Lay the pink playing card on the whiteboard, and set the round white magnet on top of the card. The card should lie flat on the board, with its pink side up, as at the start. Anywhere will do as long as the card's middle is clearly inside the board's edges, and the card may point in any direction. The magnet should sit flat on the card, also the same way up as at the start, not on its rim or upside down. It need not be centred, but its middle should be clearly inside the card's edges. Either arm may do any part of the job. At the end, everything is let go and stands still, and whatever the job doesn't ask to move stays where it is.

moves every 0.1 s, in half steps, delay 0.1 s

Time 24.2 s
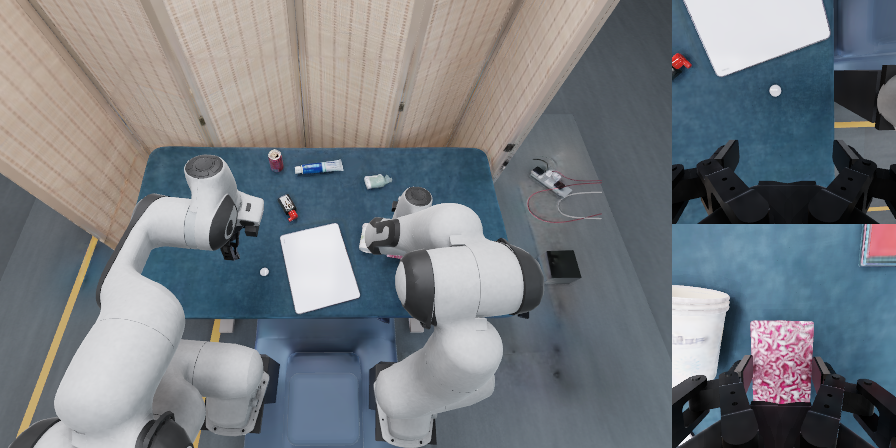C563 R556781371500600500599500485052e555633293 L438722346497600496494496400085e431633231

R458420493
R431398489
R409414484
R397440479
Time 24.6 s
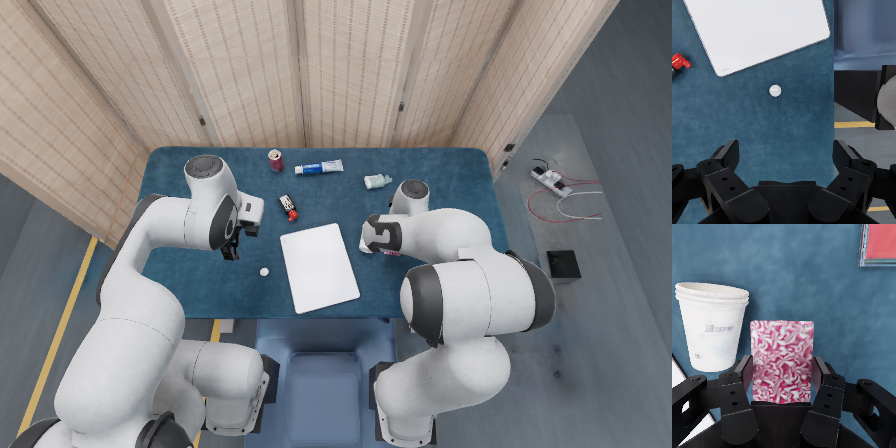C563 R549769371501600499599499484052e555630285 L438722346497600496494496400085e431633231

R397468475
R427492479
R431502481
R429504485
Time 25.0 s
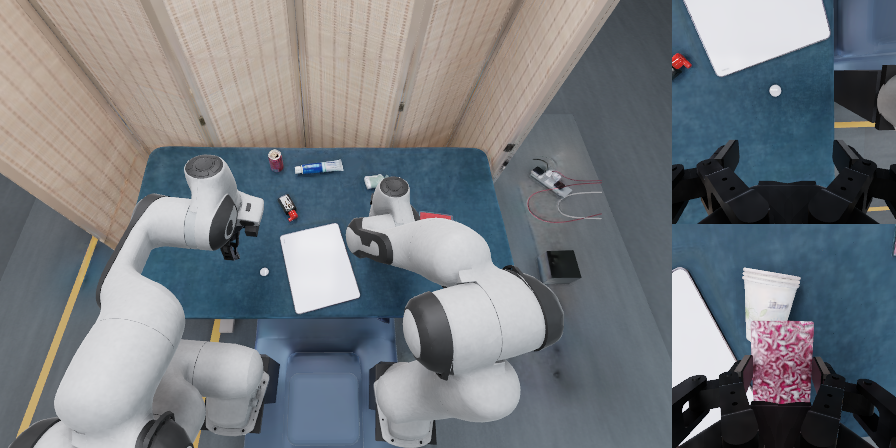C563 R536765367500600500599500485052e554628278 L438722346497600496494496400085e431633231

R417502485
R429500489
R425502489
R421506489
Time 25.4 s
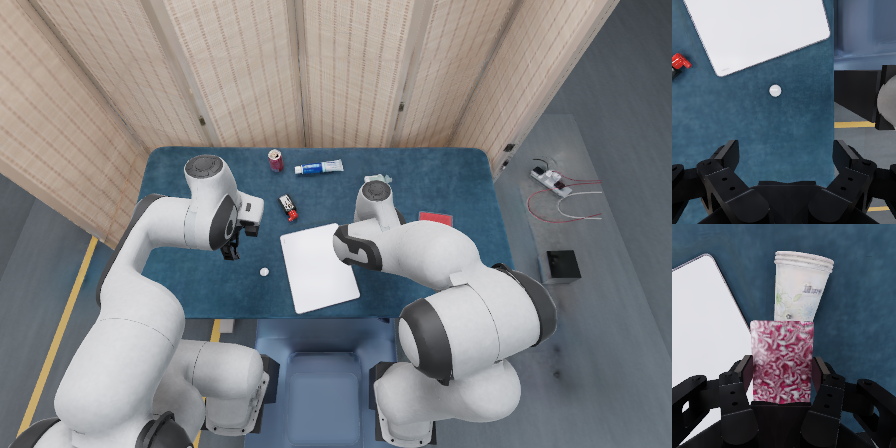C563 R525765364500600500599500485052e552628278 L438722346497600496494496400085e431633231

R410508490
R426508495
R422518499
R418528501
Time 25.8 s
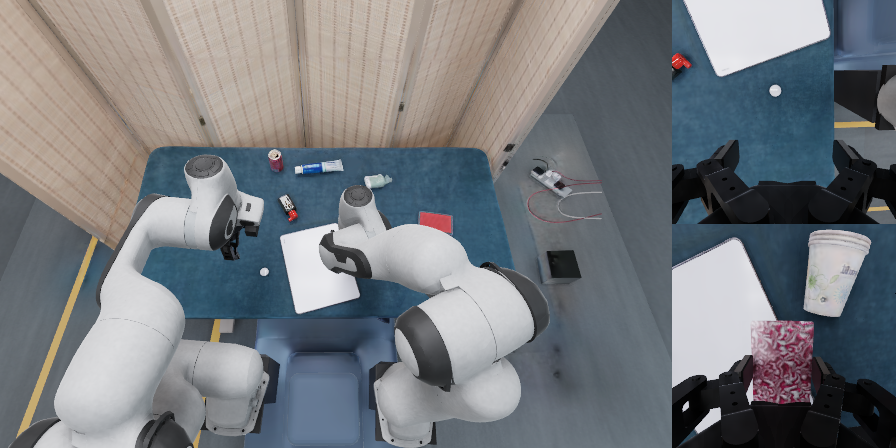C563 R514765360500600500599500485052e550628278 L438722346497600496494496400085e431633231

R408538502
R421540507
R431562512
R439582516
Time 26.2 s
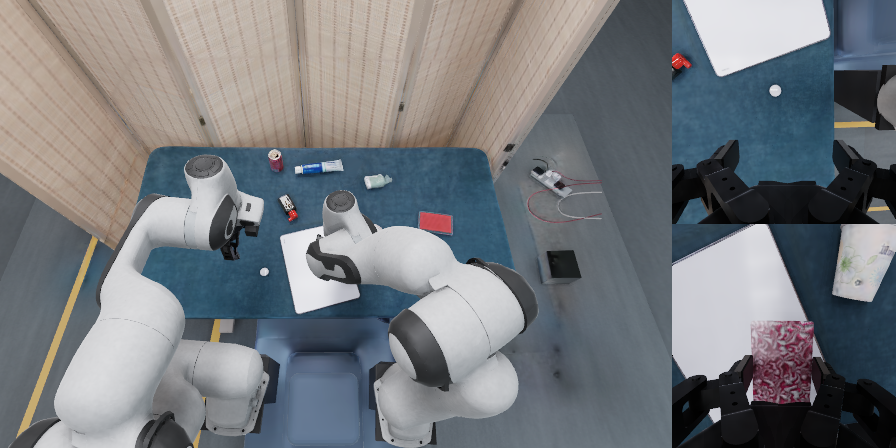C563 R504767357501600500599499485052e547629280 L438722346497600496494496400085e431633231

R443596516
R451588517
R459584519
R467576522
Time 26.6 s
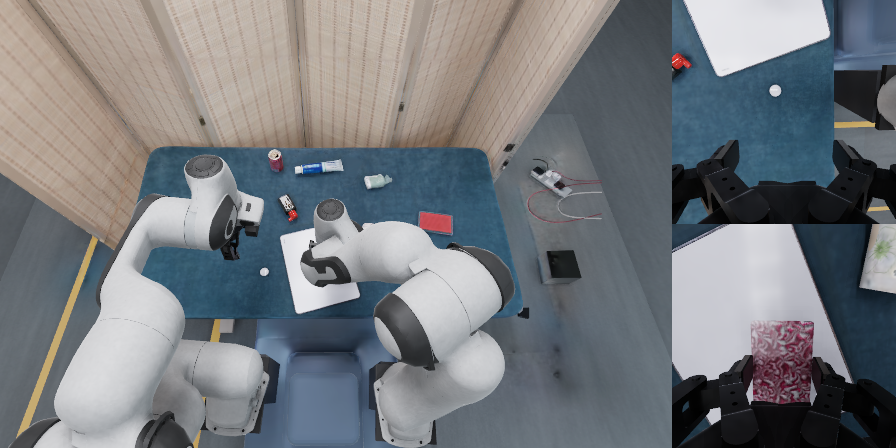C563 R500777356501600500599499485052e542632287 L438722346497600496494496400085e431633231

R470568522
R475562520
R475556518
R475550518
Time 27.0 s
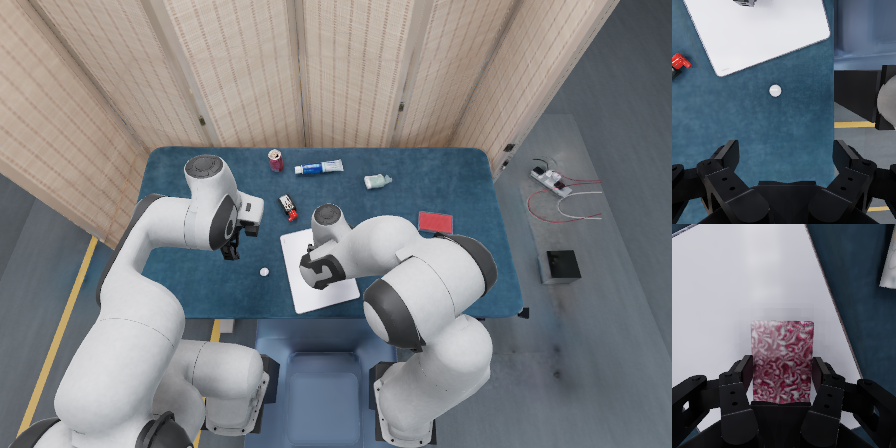C563 R499783357501600499599499485052e539634292 L438722346497600496494496400085e431633231

R477546519
R477544519
R477542517
R479544517
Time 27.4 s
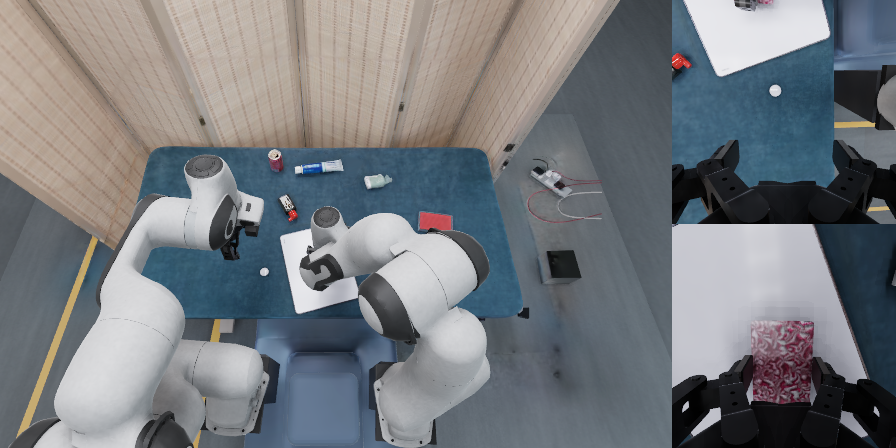C563 R498787357501600499599499485052e538636295 L438722346497600496494496400085e431633231

R479540517
R481534519
R481528519
R483526519
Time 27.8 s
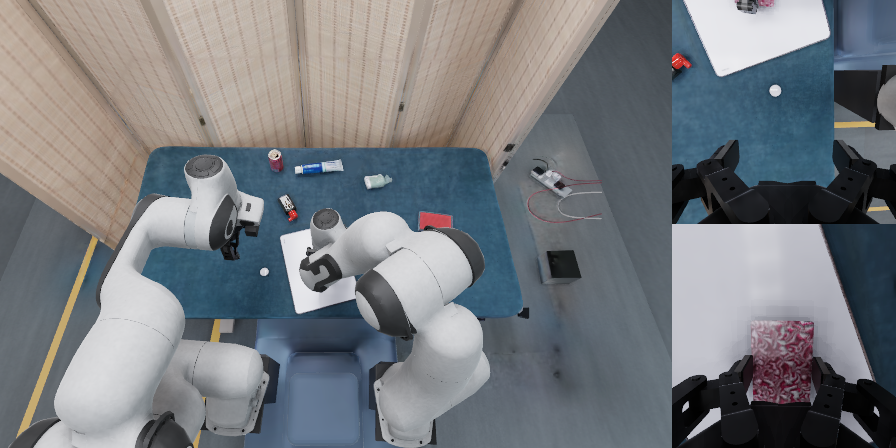C563 R497789357501600499599499485052e537637297 L438722346497600496494496400085e431633231

R483524519
R483524517
R485524515
R489520509
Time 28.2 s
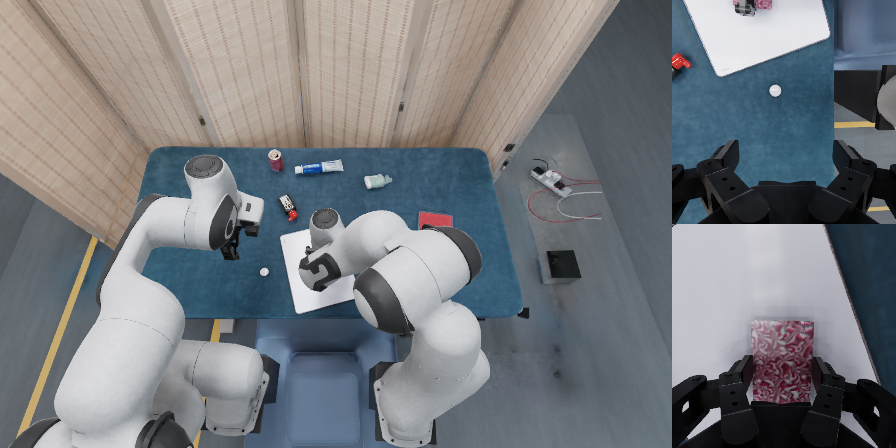C563 R496790358500600500599500485052e536638298 L438722346497600496494496400085e431633231

R496512506
R500504502
hold
R502496498
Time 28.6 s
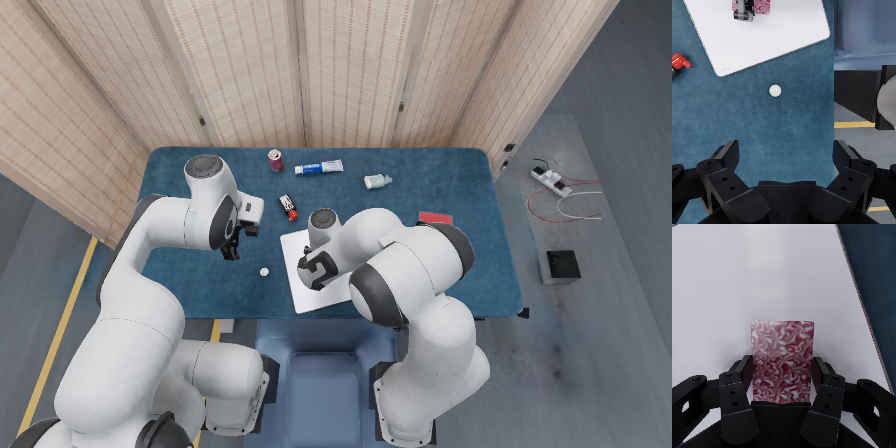C563 R495792359500600500599500485052e535640301 L438722346497600496494496400085e431633231

R502496498
R502496498
R502496498
R502496498
R502496498
R502496498
R502496498
R502496496
R502496496
R502496496
R502496496
R502498496
R502498496
R502498496
R502498496500500500516
R502498496500500500516
R502498498500500500516
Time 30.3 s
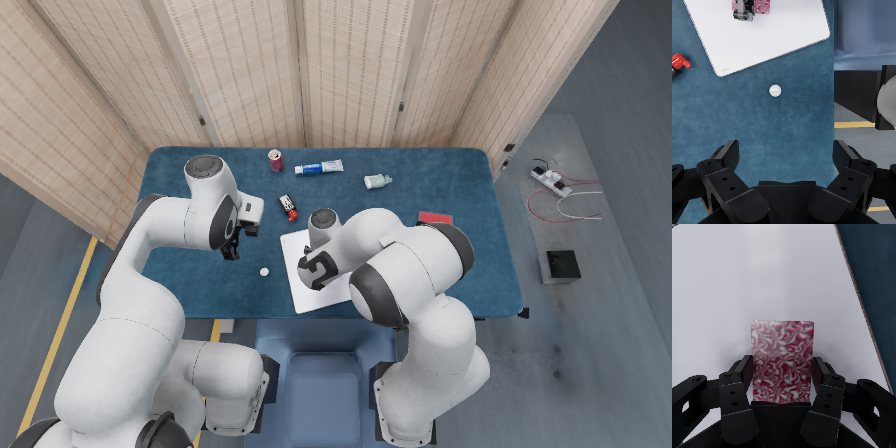C563 R495792359500600500599500485056e535640301 L438722346497600496494496400085e431633231

R502496498500500500509
hold
hold
hold
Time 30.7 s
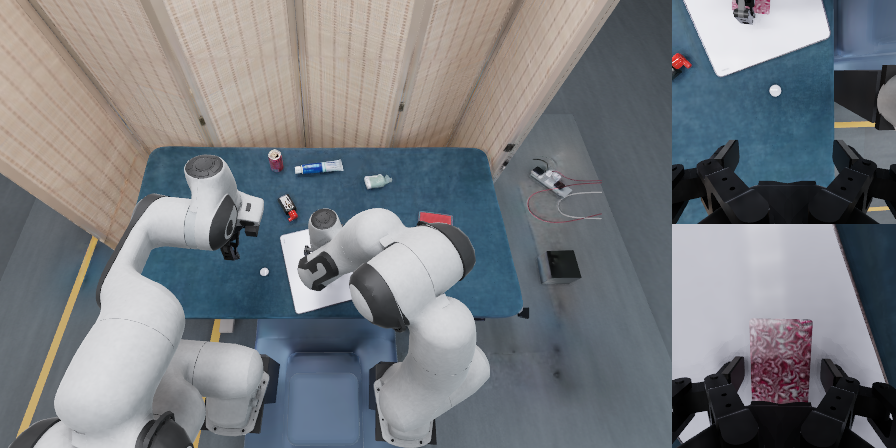C563 R495792359500600500599500485068e535640300 L438722346497600496494496400085e431633231

hold
hold
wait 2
R502484500 L502524502500500500465
R506466498 L504550502502500498465
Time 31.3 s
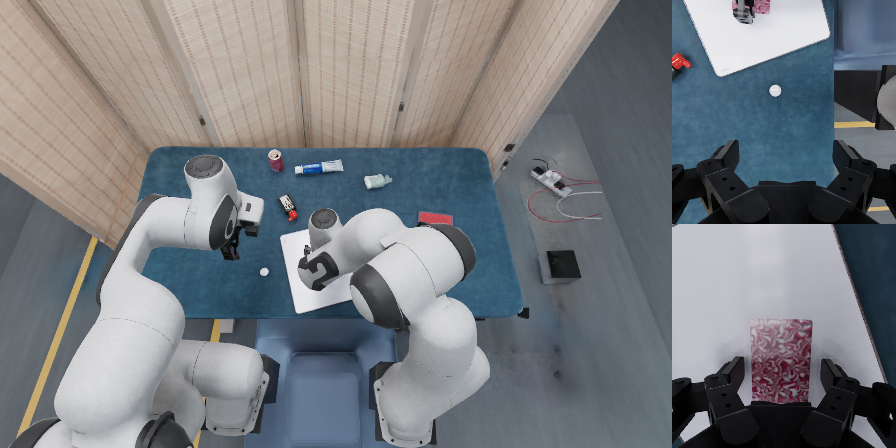C563 R495791359500600500599500485068e535639299 L438722346497600496494496400082e431633232

R510444497 L506578504502500498468
R516428495 L508600507502500498484
R518418493 L510608507
R516436493 L510584507
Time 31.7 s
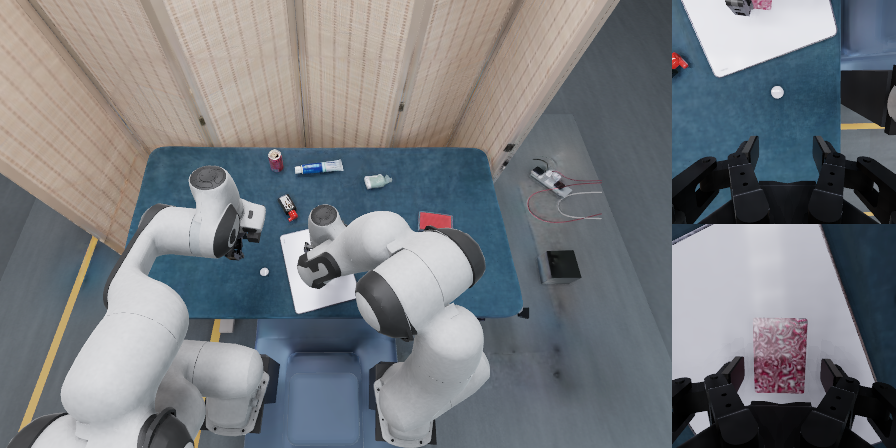C563 R496783359501600501599499484068e538636294 L438733347498600499494498400050e431632234

R517432491498498502517 L512582507
R519426489498498502517 L513582511
R519416487496498502516 L515592511
R515428489 L516578507
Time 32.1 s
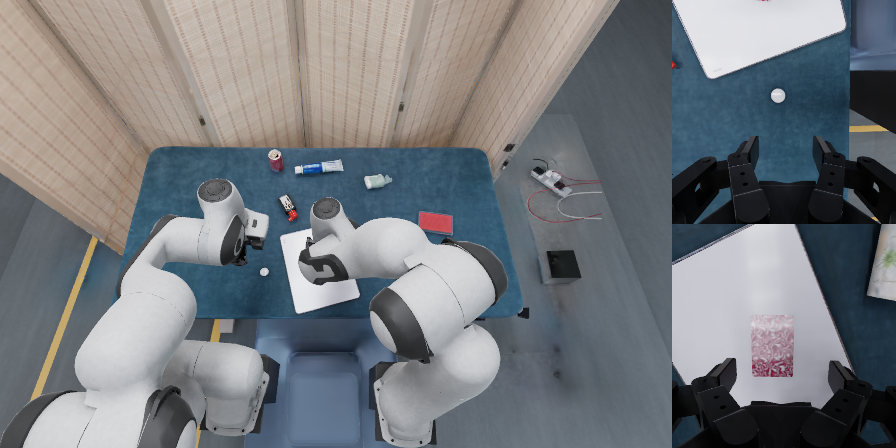C563 R499774359502600501599499484083e543632287 L438743347498600499494499400050e432630240

R515424489 L516584507500498498500
R517420487 L516588507
R521414485498496504500 L518596507
R517430489498496504500 L516580505
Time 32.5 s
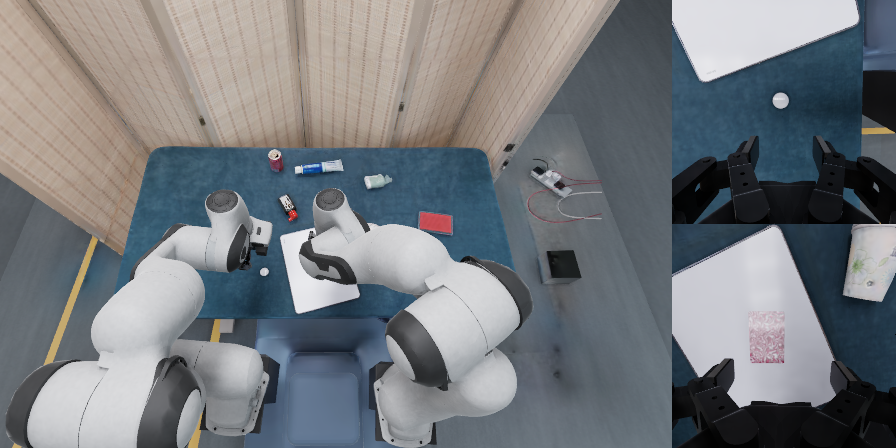C563 R502761358502600501599498484085e548628276 L439756348498600500493500400050e432627251

R521428487498498504500 L518584505498496498500
R527426486498498504500 L517588509
R533418484496498504500 L519598509500496496500
R527434488498496506500 L518582505
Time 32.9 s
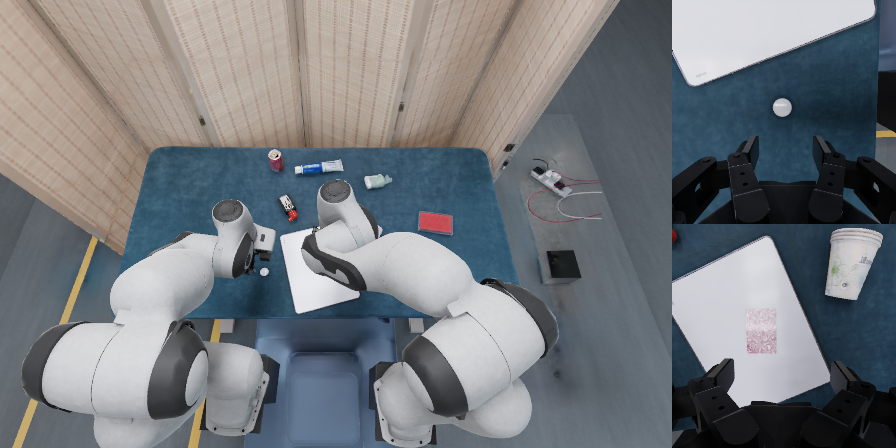C563 R506750357503600501599497483085e553626267 L440767349499600501493501400050e433626264

R537436484498496506500 L518588505
R547440481498496506500 L518592507
R560438478496498506500 L517600509
R547452481498498506500 L518582507
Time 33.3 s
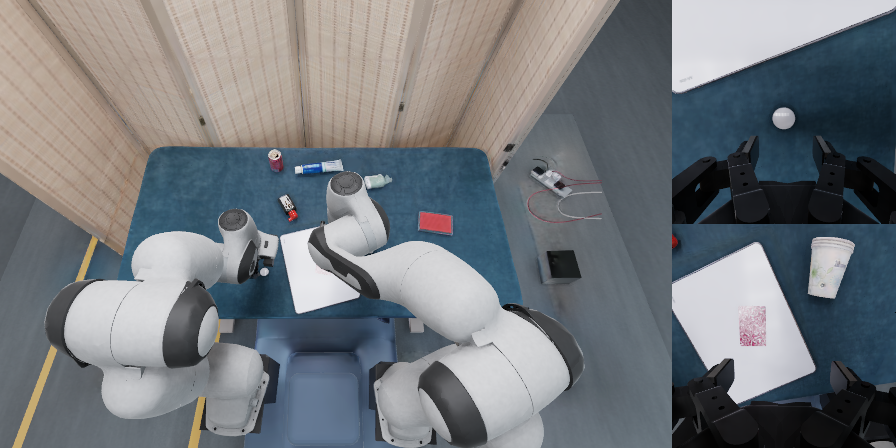C563 R512740355502600500599498483085e558626258 L441779349500600501493501400050e434627278

R557462480498496506500 L516558507
R566472476498496504500 L513532511
R580476473498496504500 L511512515
R566482478 L511504515
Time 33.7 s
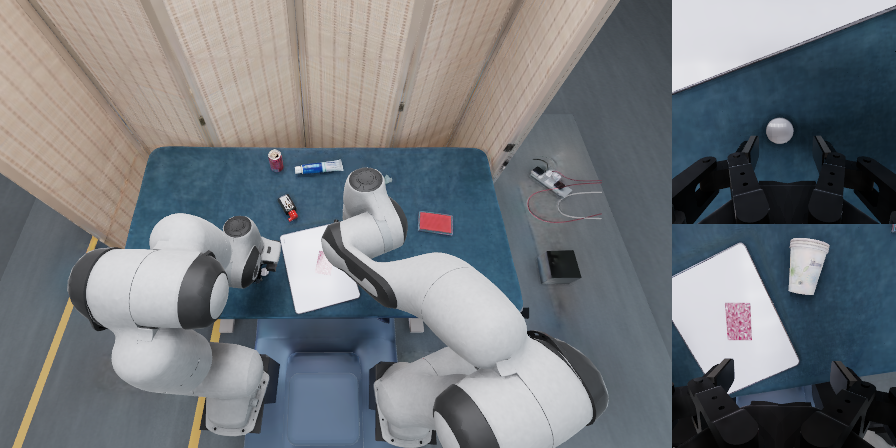C563 R522735353501600500599499483085e563627250 L441786348500600499493499400050e435629288

R572484479 L509504511
R578488477 L508506505
R586492478 L504506500
R573492481 L500506500
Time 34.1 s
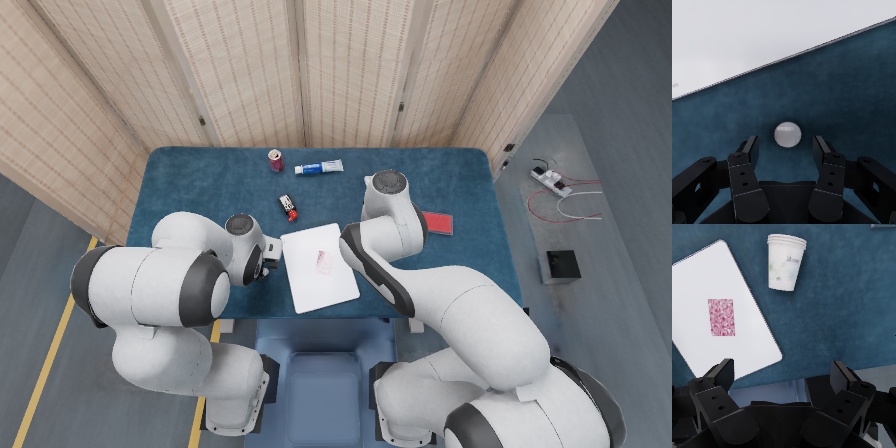C563 R533734350500600499598500483085e566628243 L443786350500600500494500400050e435629289

R565492482 L498504500
R557494484
R551494485
R547494489
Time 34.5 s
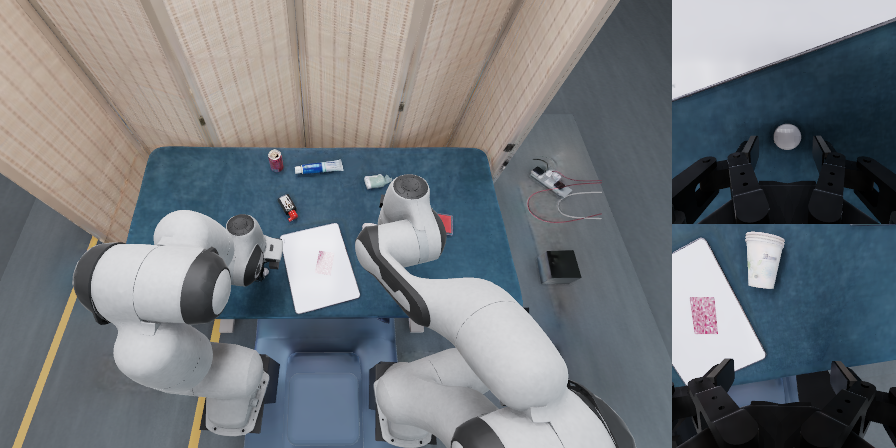C563 R540734348500600499598500483085e568630239 L443786350500600500494500400050e436630290

R541494491
R535494492
R530494494
R530494494
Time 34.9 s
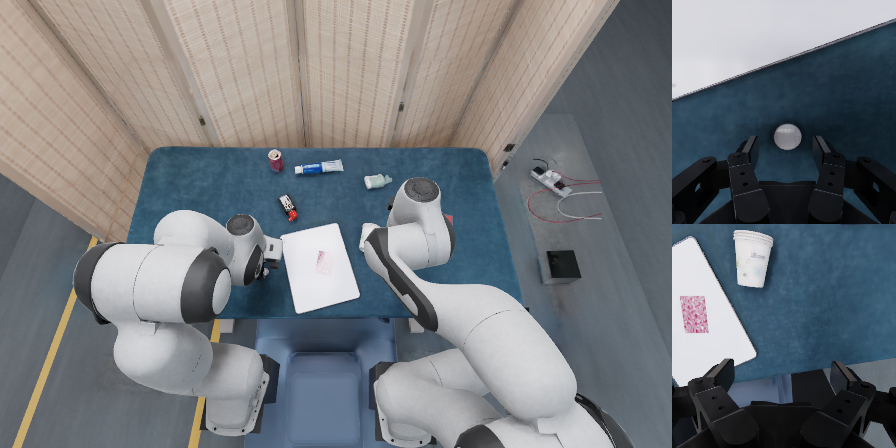C563 R545734346500600499598500483085e568631236 L443786350500600500495500400050e436630290

R530494494
R530494494
R524492496
R518492497
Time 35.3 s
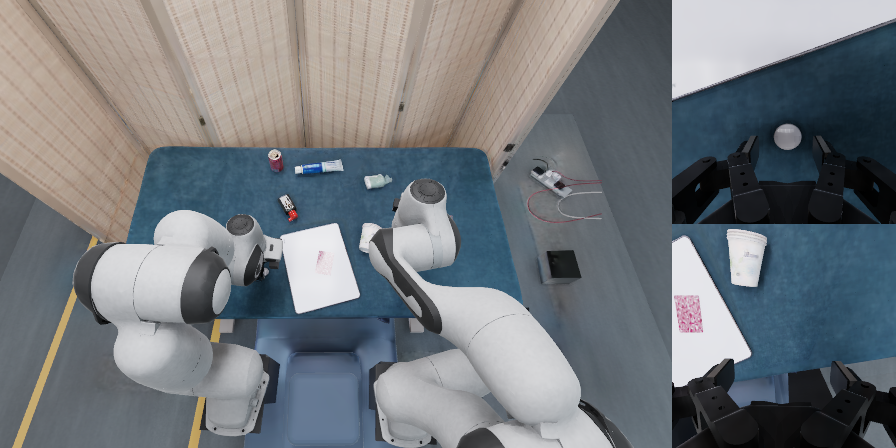C563 R548734346500600499598500483085e569631234 L443786350500600500495500400050e436630290

R514492499
R512494499
R512494499
R510494499
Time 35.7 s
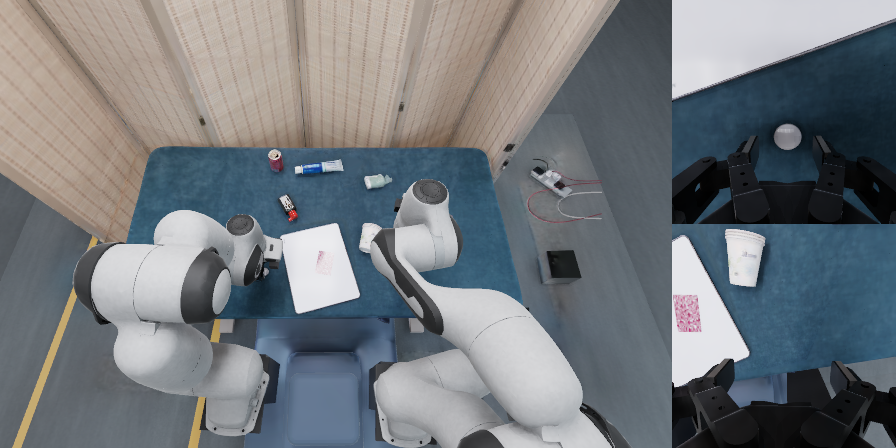C563 R549734345500600499599500484085e569631234 L443786350500600500495500400050e436630290

R506496498
R502496500
hold
hold
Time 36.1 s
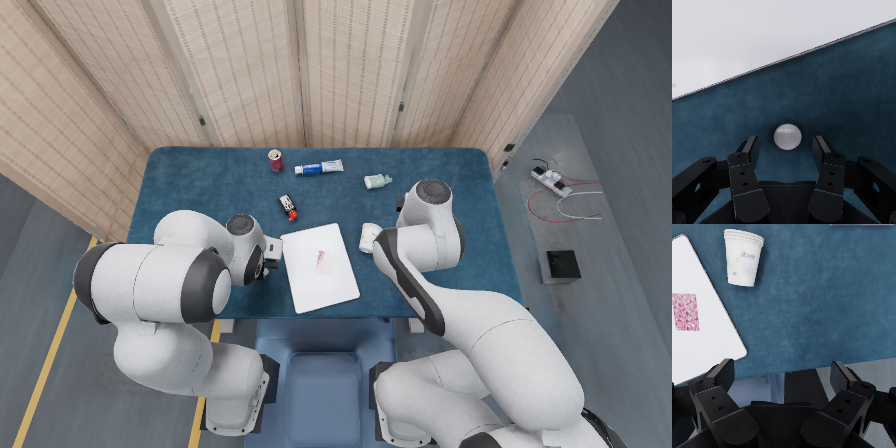C563 R550733345500600500599500485085e569632233 L443786350500600500495500400050e436630290

hold
hold
hold
hold
hold
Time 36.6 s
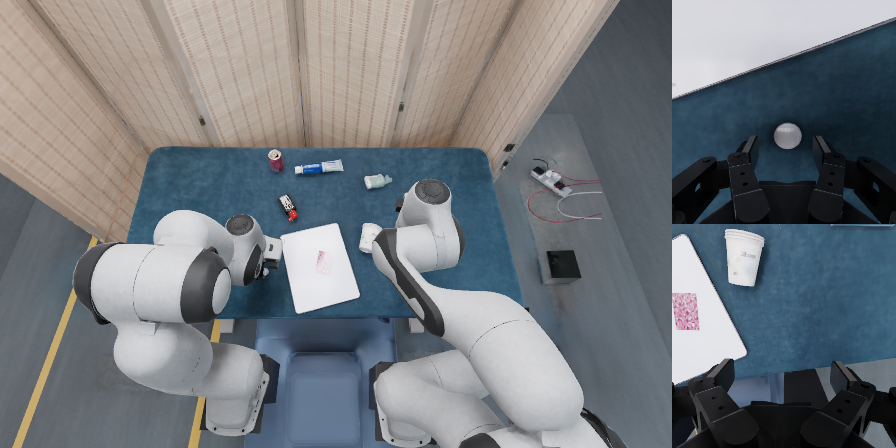C563 R550733345500600500599500485085e569632233 L443786350500600500494500400050e435630290

hold
L502506498
L504512496
L506516496
L506522494
L505528492
L505534490
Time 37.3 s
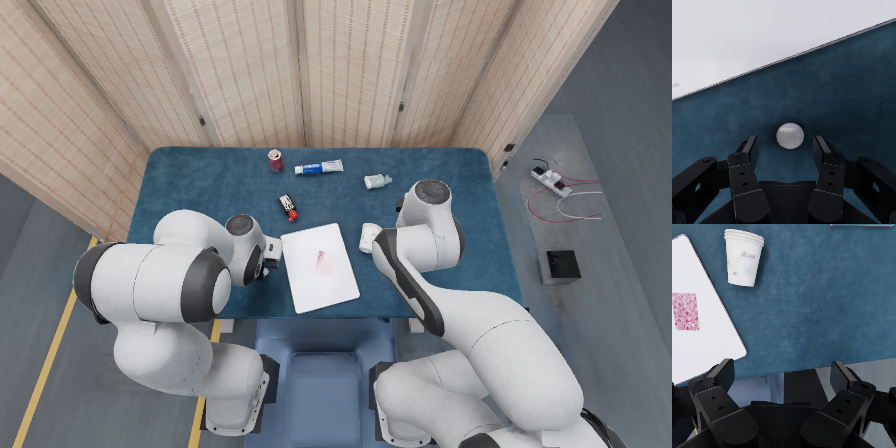C563 R550733345500600500599500485085e568632233 L443786351500600501494501400050e436630291

L505536490
L505532490
L505526492
L504520494
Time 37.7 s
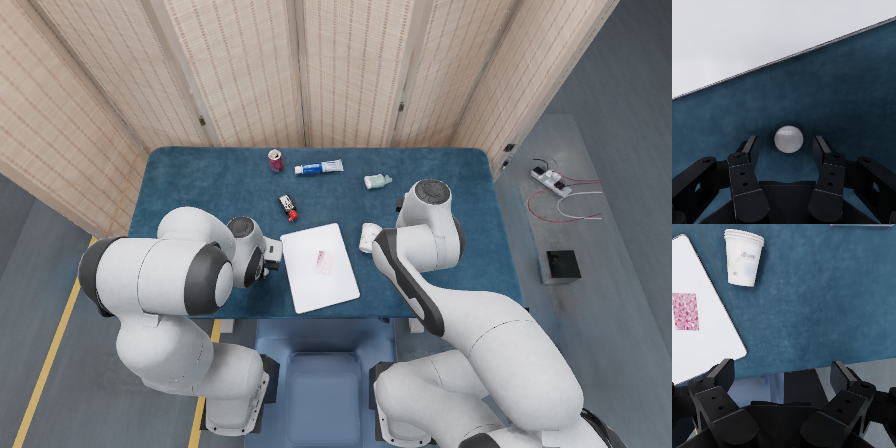C563 R550733345500600500599500485085e568632233 L443789350500600500494500400050e436631294

L506516496
L506514496
L506510498
L504506500
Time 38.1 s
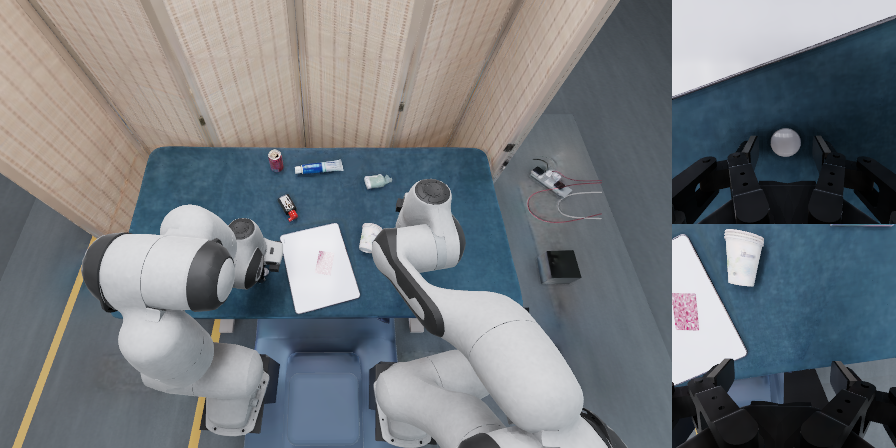C563 R550733345500600500599500485085e568632233 L443791349500600500494500400050e436631295

L504502502
L502500504
L502498504
hold
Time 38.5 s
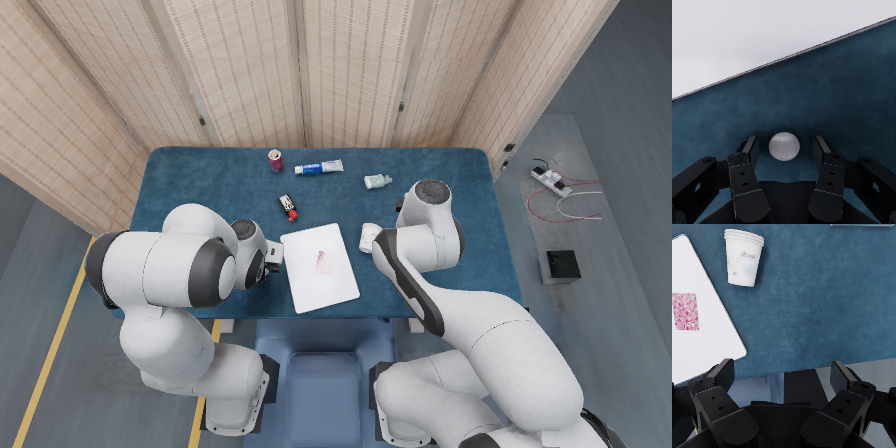C563 R550733345500600500599500485085e568632233 L443791349500600500494500400050e436632296

hold
hold
hold
L500500500500500500460
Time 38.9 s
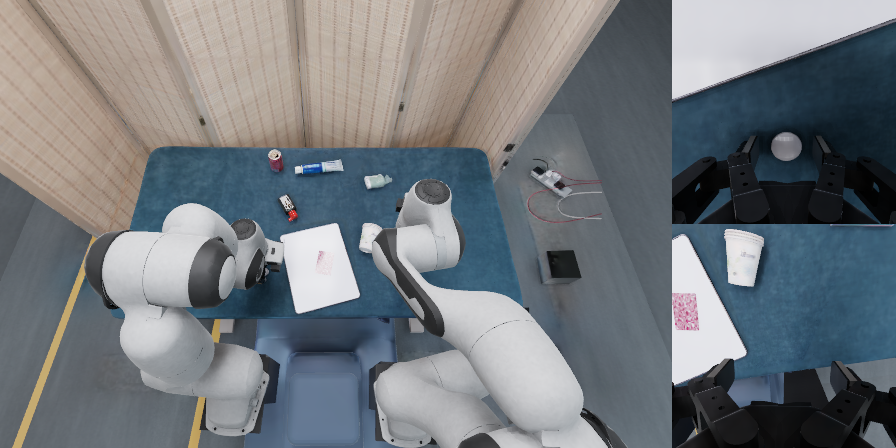C563 R550733345500600500599500485085e568632233 L443791349500600500494500400050e436632296

L500500500500500500460
L500500500500500500460
L500500500500500500469
L500500500500500500472
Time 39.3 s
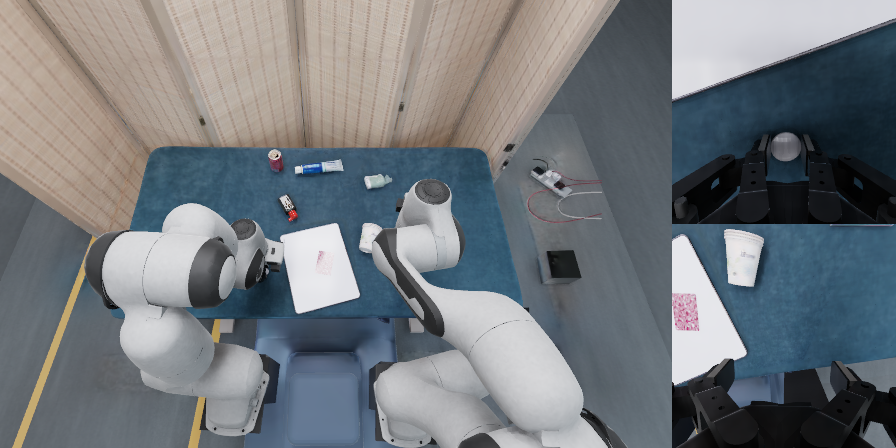C563 R550733345500600500599500485085e568632233 L443791349500600500494500400028e436632296

L500500500500500500472
L500500500500500500472
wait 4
L500482500
L500466500
L500436498
L500406498
